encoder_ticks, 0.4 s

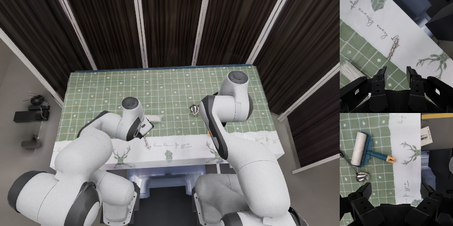R joints 0 -42 1 -152 -1 113 45, 336 -253 318, 3 -2 -100, -100 0 -3, 85. L joints -17 -29 -2 -168 -2 139 71, 304 149 163, 0 0 -100, -72 69 0, 35. Camera -115 -8 1215, 46 -1 -89, 2 -100 1
2048,1576,2055,315,2035,3328,2565,85,1856,1717,2026,133,2029,3634,2860,35

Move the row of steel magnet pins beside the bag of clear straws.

2048,1576,2055,315,2035,3328,2565,85,1815,1823,2031,117,2035,3751,2955,35
